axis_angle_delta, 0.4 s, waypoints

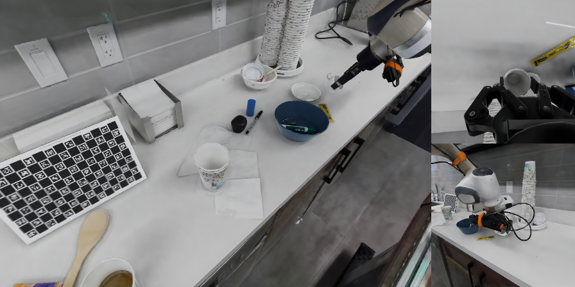R 552 -258 70, 43 12 -89, -15 99 7, 62. Camera 267 607 556, 52 -44 -73, -64 -77 1

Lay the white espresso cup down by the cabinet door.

position: -5.4 -2.7 0.6; rotation: 0.03 -0.88 0.48 20.4; gripper: 2.3
